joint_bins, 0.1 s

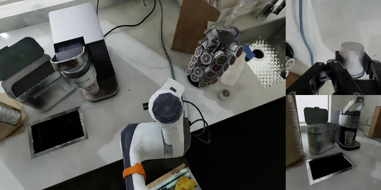R joints -25 -30 -4 -157 -8 148 -6, 392 -217 191, 29 -21 -94, 32 94 -11, 40. Camera 226 -51 860, 32 -17 -93, -47 -88 0

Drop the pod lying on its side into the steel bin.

133 127 129 128 131 128 127 1
